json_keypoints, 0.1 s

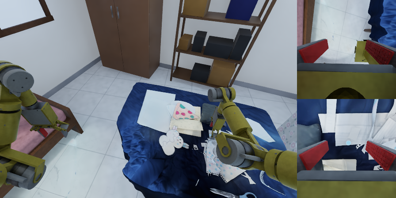R 556 -403 32, 2 -6 -100, -97 26 -4, 83. L 408 433 250, -2 2 -100, 1 -100 -2, 83. Base. Camera 59 1 831, 71 0 -70, 0 -100 -1
{"right": {"points": [553.6, -395.0, 151.8, 605.9, -415.9, 34.0, 506.5, -389.2, 30.1]}, "left": {"points": [410.2, 430.5, 369.7, 407.9, 381.0, 248.9, 407.2, 484.0, 250.7]}, "base": [0.0, 0.0, 0.000]}

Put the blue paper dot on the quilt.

{"right": {"points": [553.6, -394.9, 151.8, 586.9, -410.7, 33.2, 525.6, -394.3, 30.9]}, "left": {"points": [410.2, 430.5, 369.9, 407.9, 381.1, 249.0, 407.2, 484.1, 250.8]}}
